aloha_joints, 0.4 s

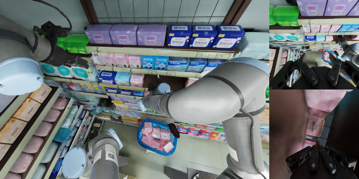R joints -46 -131 -105 -125 -56 75, 711 -10 70, 98 18 -1, -3 25 97, 0. L joints -46 -54 -111 -84 71 40, 375 360 427, 47 -1 -88, -1 -100 0, 88. Camera 73 -4 764, 52 19 -83, 20 -98 -10
[-0.802, -0.941, -1.937, -1.469, 1.231, 0.695, 1.00, -0.803, -2.289, -1.836, -2.177, -0.981, 1.313, 0.00]

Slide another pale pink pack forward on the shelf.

[-0.802, -0.941, -1.937, -1.469, 1.231, 0.695, 1.00, -0.817, -2.299, -1.791, -2.243, -0.996, 1.276, 0.00]
